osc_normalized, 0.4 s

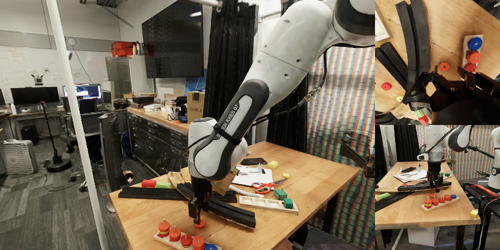R 484 52 46, -1 1 -100, -25 97 1, 59. Camera 134 462 512, 68 -68 -25, -71 -70 -2

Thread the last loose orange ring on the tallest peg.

[0.002, -0.004, -0.003, 0.000, 0.000, 0.000, -0.45]
